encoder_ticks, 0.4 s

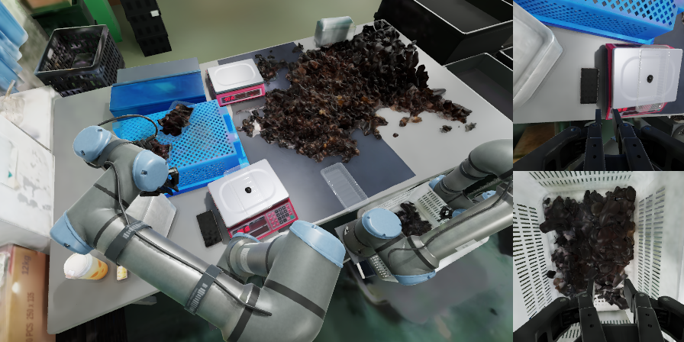R joints -174 -134 -118 -18 90 5, -81 -829 -153, 0 1 -100, -100 0 0, 39. L joints -50 -65 -105 -108 78 34, 326 332 361, 3 -26 -97, 10 -96 26, 16. Camera -90 207 1055, 47 -19 -86, -37 -93 0
66,525,705,1839,3074,2106,39,1479,1308,852,817,2933,2438,16

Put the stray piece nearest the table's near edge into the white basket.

66,614,695,1761,3075,2106,40,1479,1308,852,817,2933,2438,16
